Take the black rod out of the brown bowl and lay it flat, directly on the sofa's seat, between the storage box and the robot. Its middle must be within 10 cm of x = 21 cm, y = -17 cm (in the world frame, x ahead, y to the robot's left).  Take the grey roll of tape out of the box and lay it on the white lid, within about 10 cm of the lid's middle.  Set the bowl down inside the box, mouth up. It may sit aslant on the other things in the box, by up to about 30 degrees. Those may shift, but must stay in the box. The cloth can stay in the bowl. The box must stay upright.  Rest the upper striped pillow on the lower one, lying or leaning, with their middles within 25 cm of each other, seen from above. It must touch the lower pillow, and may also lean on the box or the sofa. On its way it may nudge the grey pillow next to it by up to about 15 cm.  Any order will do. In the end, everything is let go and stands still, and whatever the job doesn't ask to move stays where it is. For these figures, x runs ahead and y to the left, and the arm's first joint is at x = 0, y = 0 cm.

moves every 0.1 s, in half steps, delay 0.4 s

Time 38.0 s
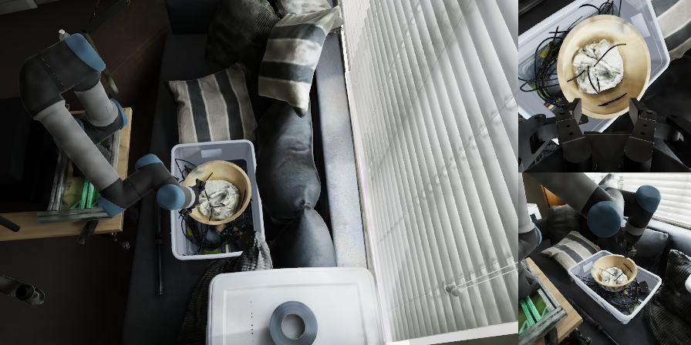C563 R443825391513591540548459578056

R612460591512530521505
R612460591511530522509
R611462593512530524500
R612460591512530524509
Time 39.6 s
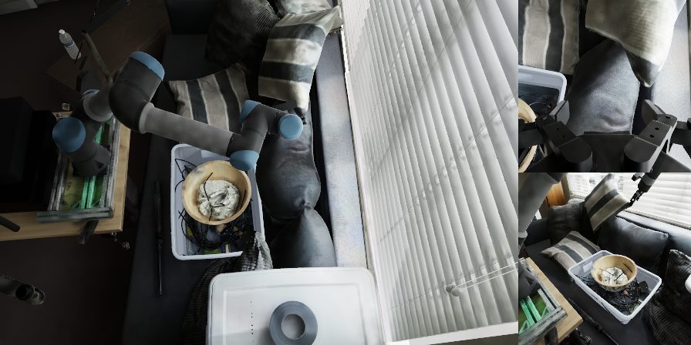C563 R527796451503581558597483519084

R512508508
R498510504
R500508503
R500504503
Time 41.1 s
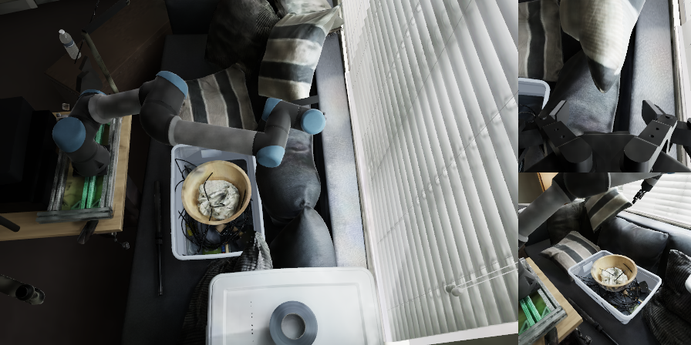C563 R542798458502580560598486515084

R495526569
R496518561
R496510555
R496502545
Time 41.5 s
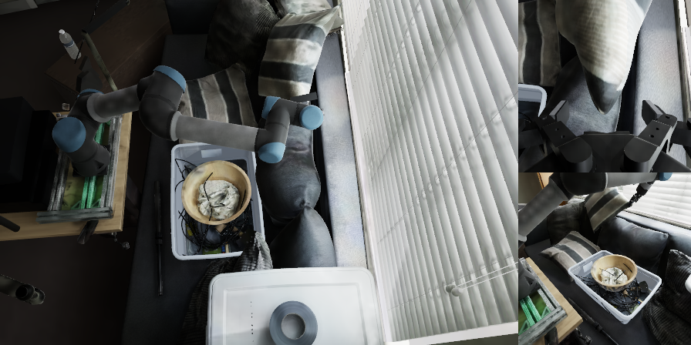C563 R542806468502580560598487515084

R495500541
R495498535
R497496534
R498492523499500498460
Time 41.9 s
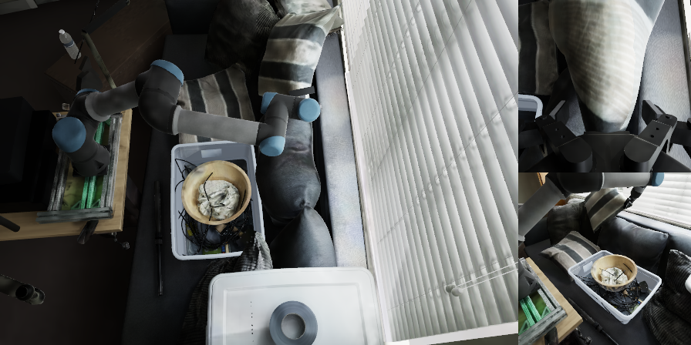C563 R541811479502580560598487514084

R497490513499500498460
R500490503499500498460
R500490503502500499460
R500490503502500499460
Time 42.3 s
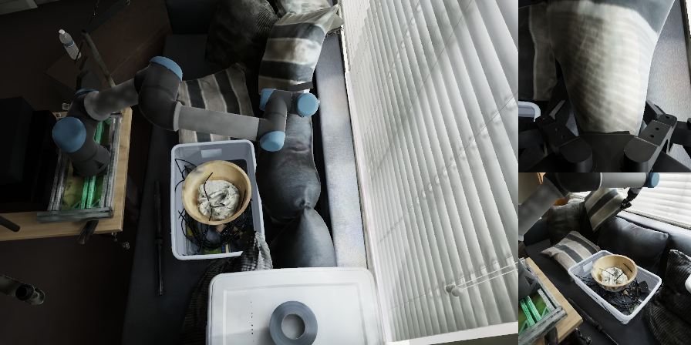C563 R540812485502580560598487514083

R498492501500500500460
R500494500499500498460
R500494500
hold
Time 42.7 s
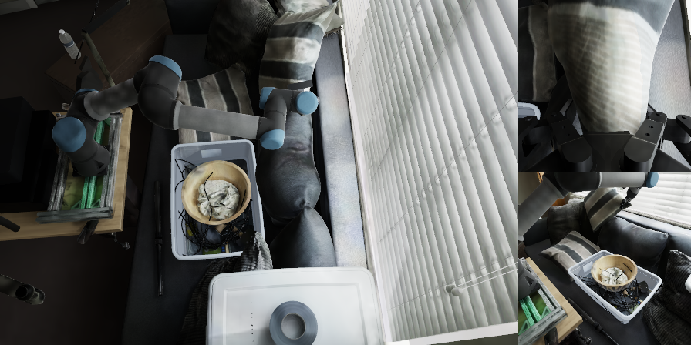C563 R540812486502580560598487514068

hold
hold
R484486490503502503490
R469474482504502507490
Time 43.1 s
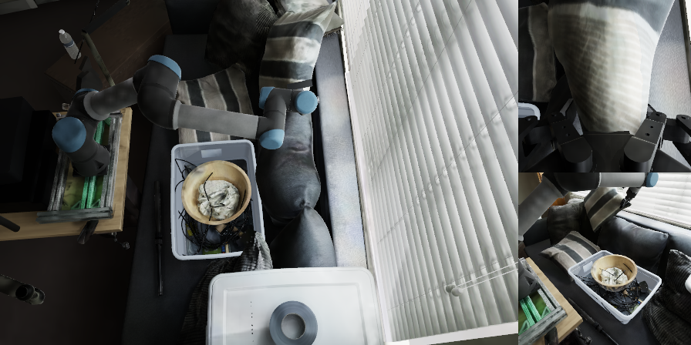C563 R540811486502580560598487514067

R450462471506504511490
R445458465506506511490
R433458460507506512460
R427458456507506512460
R413462455507508515460
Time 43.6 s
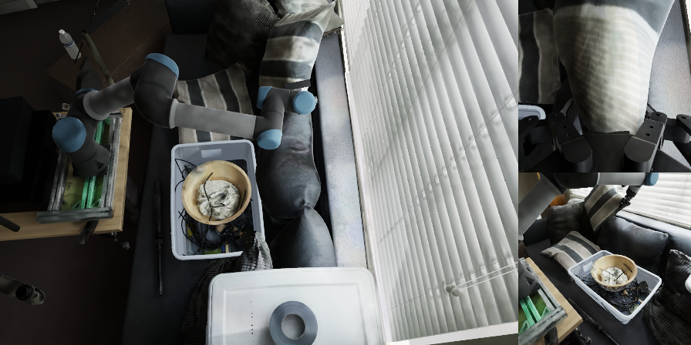C563 R536808485501579561599489513066

R405464454508510516460
R392474467508516525460
R386484478509522529460
R377494493508528538490
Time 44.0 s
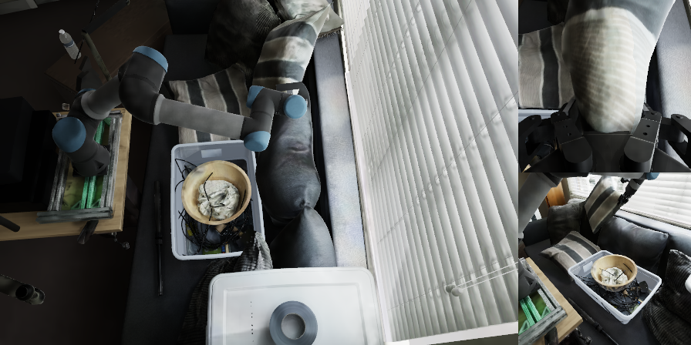C563 R524801478497576564599496509062

R374498498508530538490
R375504505508530540490
R374510508508530540490
R376518510509528542490
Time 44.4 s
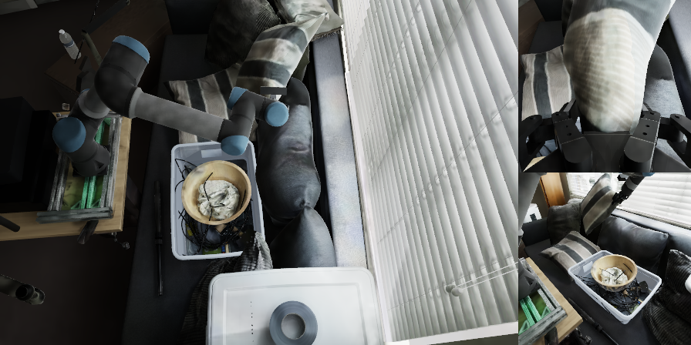C563 R502797473491572569599515497061

R377522511510528541490
R379530514509526539490
R381534516511526538490
R382538518511526538490
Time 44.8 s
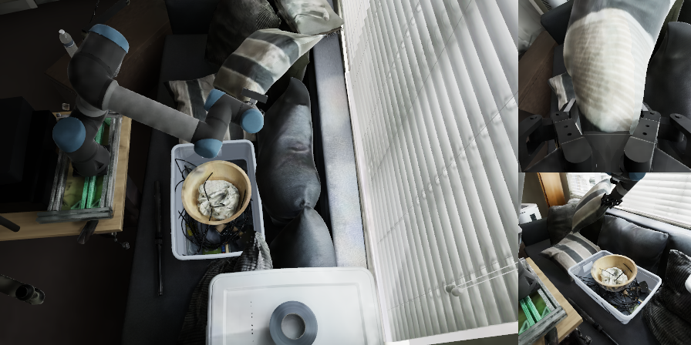C563 R479799475487566574590540481061

R382538518512526539490
R385540518511524538490
R386542519511524538490
R396546519508522535490
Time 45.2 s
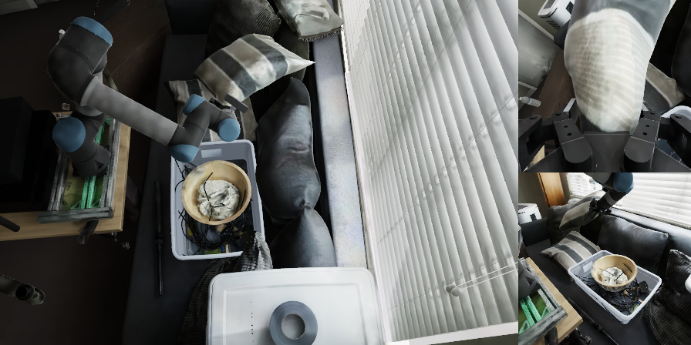C563 R459804478484558580576559472061

R403548518507522533490
R423558514503518529490
R436566514503516526490
R461570512501510520490
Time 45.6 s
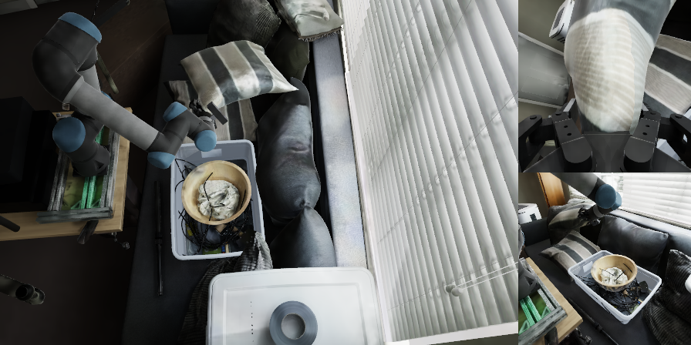C563 R438811482483549586554577467061

R471568509502508514490
R487556503501504507490
R493546501
R500524500
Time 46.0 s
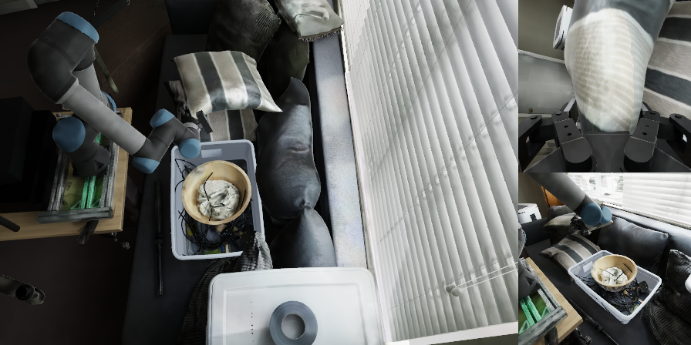C563 R425822485484544588536586464061

R497512500
hold
hold
hold
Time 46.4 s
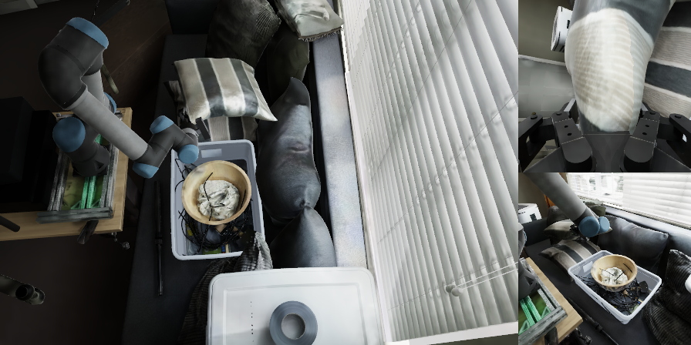C563 R422831486485543589531587463061

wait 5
R502500499500500500525
R500500497500500500525
R500500497500500500525
R499498496500500500519
R496492480498500501507
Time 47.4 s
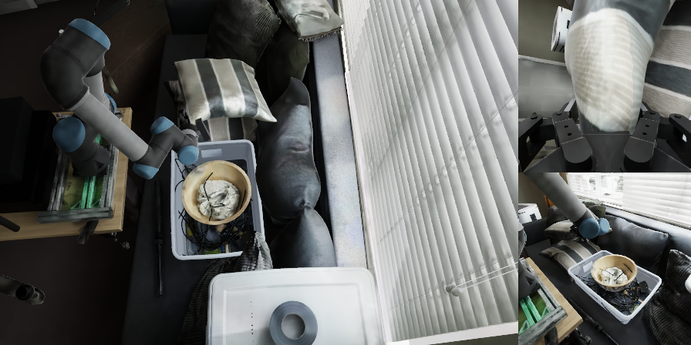C563 R422832486485543589531588463060

R493486464
R490476444
R489472434
R489460424
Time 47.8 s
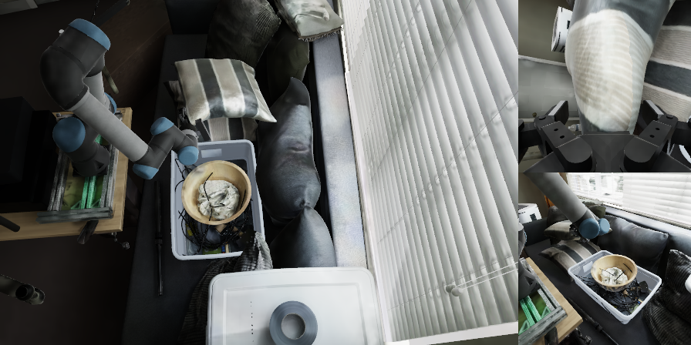C563 R422832485485543589531588463085

R488452419
R487442425
R488440432
R493450451
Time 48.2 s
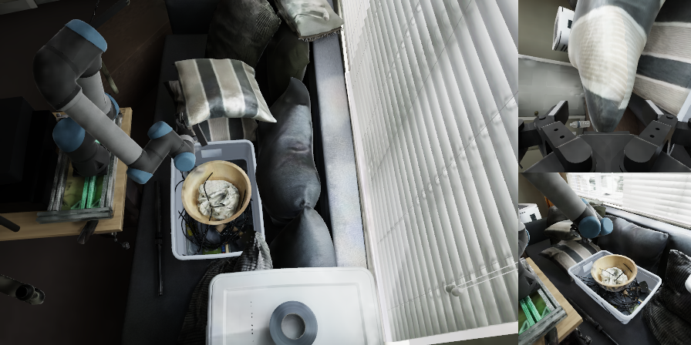C563 R419827474484543589530588463085

R495462463
R499480483
R499490490
hold
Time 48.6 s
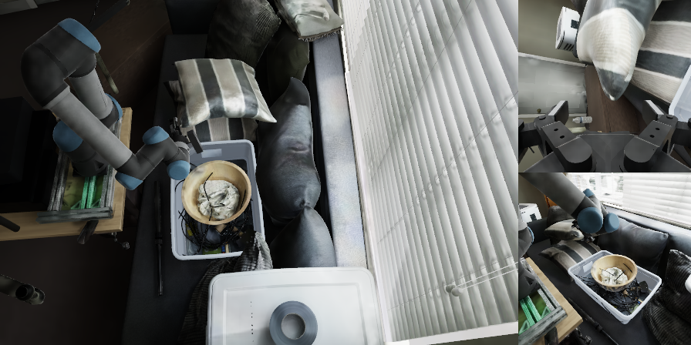C563 R417818463484543589530588463085

hold
hold
hold
hold
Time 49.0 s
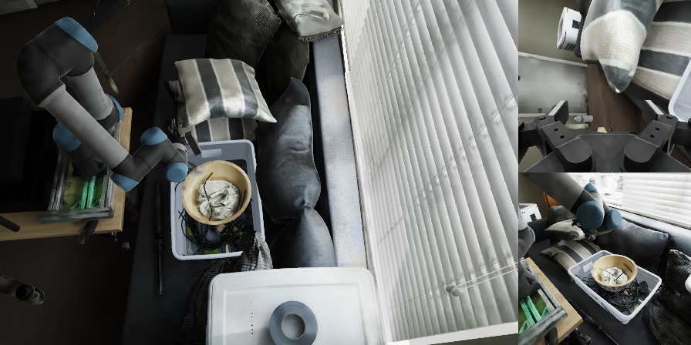C563 R417815460485543589530588463085

hold
hold
hold
hold
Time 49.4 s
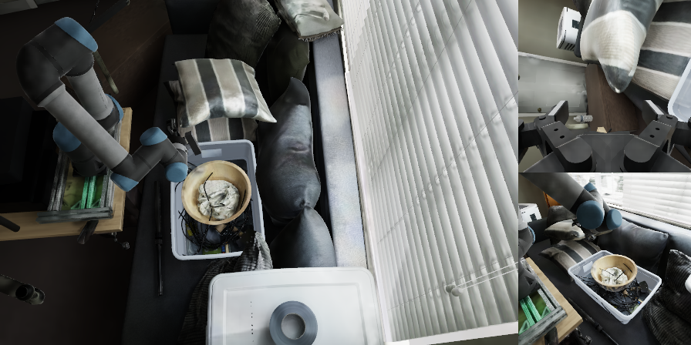C563 R417815460484543589530588463085

hold
hold
hold
hold
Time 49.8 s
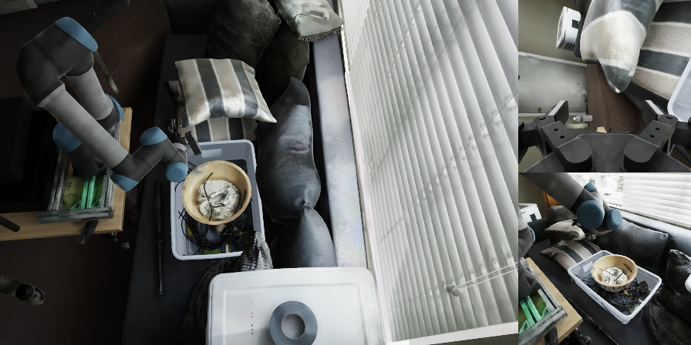C563 R417815460484543589531588463085

hold
hold
hold
hold
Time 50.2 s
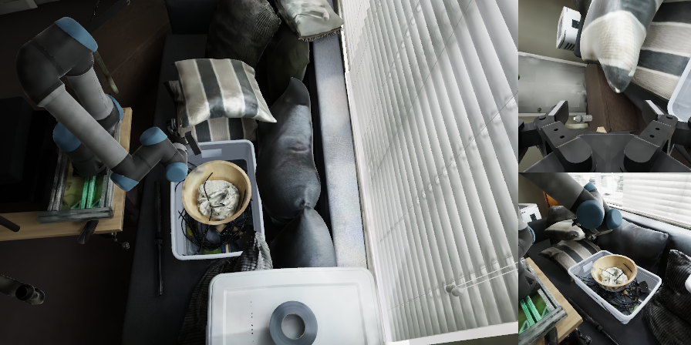C563 R417815460484543589531588463085

done
